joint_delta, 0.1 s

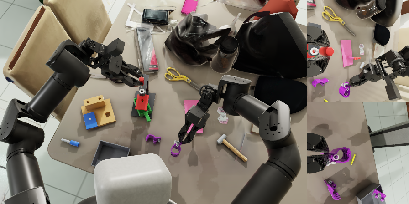R joints -105 -39 136 -78 -41 -43 73, 351 -163 109, -52 32 -79, 51 86 0, 4. L joints -70 33 -50 -86 21 42 -77, 537 22 268, -5 -76 -65, -100 7 0, 19. Camera 32 -48 1164, 42 2 -91, 7 -100 1

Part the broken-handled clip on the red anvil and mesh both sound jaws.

R475482507468477559477496 L500500500500500500500481
